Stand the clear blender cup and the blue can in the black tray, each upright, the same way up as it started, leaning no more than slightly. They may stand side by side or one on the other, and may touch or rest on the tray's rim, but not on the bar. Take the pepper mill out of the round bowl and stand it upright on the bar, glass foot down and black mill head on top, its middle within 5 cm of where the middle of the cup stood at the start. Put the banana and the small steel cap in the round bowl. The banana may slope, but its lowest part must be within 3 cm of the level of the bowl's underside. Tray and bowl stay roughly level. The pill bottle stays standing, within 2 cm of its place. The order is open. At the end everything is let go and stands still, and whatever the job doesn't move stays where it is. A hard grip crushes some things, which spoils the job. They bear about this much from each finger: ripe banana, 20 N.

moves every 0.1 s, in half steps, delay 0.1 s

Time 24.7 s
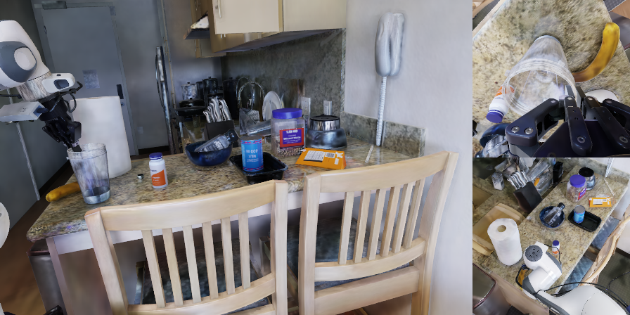C516 R379552463515595527409503540005e371467328

R499500503498500501494
R499500503498500501494
R506478500
R512454497
R559446487500504500494
R606444475500506500494
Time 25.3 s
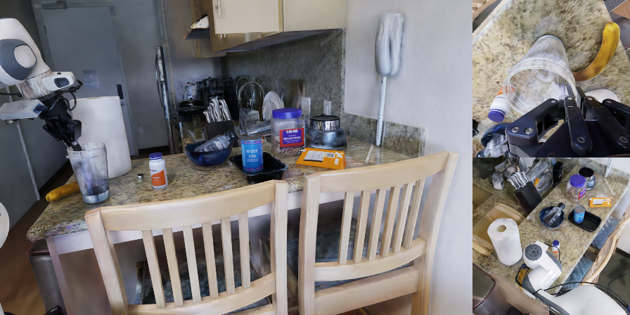C516 R381549463516595526409503542005e371467327

R648450461500506500495
R668456451500504500495
R670462446502502499495
R666466445502502499495
R663470449502500499495
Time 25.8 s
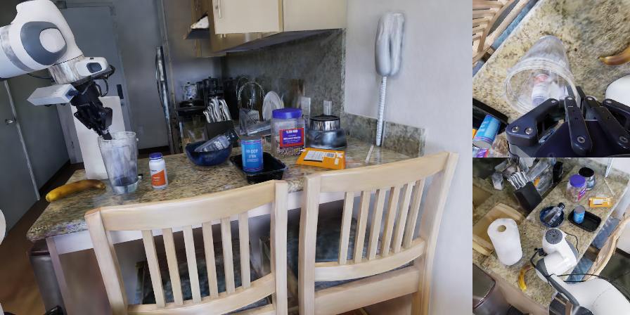C516 R412543457517595525413503549005e372467325

R661472456499500498495
R662470475499500498495
R665468493500502500495
R666470518500502500495
R671472536498502501495
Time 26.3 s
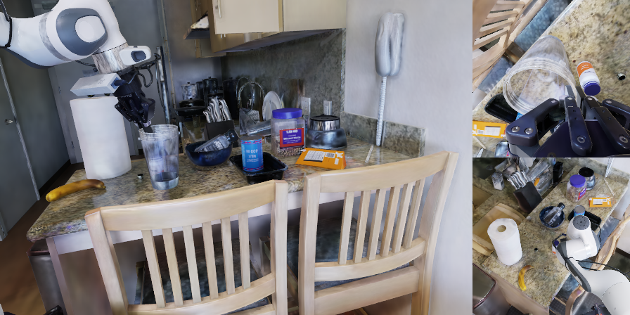C516 R443538451519595525416503554005e376466330

R670474560497502499495
R669474575
R663476592497500499495
R660476605498502501495
R656476611499502503495
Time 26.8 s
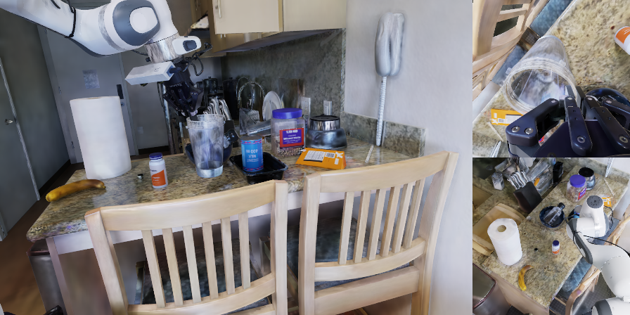C516 R476535463522595523419504559005e389466352

R655478615499502503495
R654486613501502502495
R654494611501502502495
R622514592500500500495
R593530573500500500495
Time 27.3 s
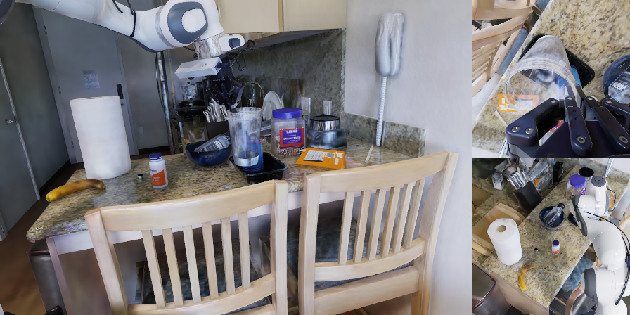C516 R501537479522595521423503564005e403472374

R553522548
R525502531
R509482518502494499495
R502470510502494499495
R500470504503494501495
